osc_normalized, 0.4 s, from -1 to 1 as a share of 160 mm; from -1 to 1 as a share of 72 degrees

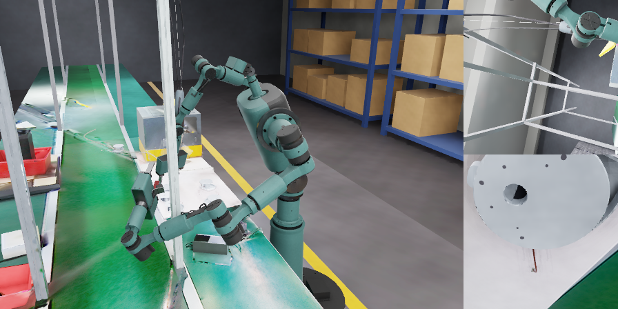R 583 -243 73, 21 -24 -95, 78 63 1, 86. L 623 210 292, -28 -88 39, -13 -36 -92, 86. Base. Head 6 63. Camera 554 1584 860, -14 -93 -34, -99 15 0

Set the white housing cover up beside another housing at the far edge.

[-0.002, 0.000, 0.132, 0.000, 0.000, 0.000, -1.00, 0.000, 0.000, 0.000, 0.000, 0.000, 0.000, -1.00, 0.000, 0.000, 0.000, 0.000, 0.000]
